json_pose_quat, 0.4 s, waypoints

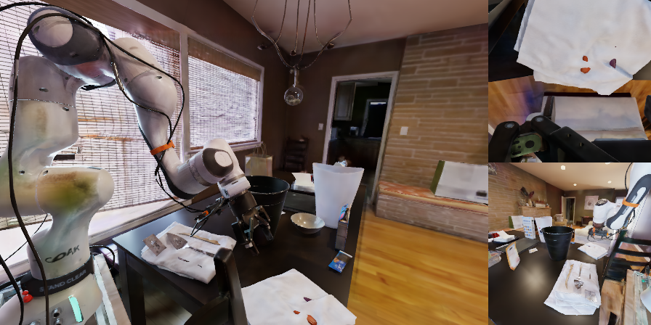R 418 -307 193, 12 -55 -83, 98 22 -1, 88. Camera 8 -625 549, 69 69 -20, 71 -70 3
{"arm": {"position": [0.418, -0.307, 0.193], "rotation": [0.226, 0.598, 0.747, -0.185], "gripper": 0.088}}

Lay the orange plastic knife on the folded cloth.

{"arm": {"position": [0.419, -0.304, 0.193], "rotation": [0.224, 0.594, 0.752, -0.176]}}
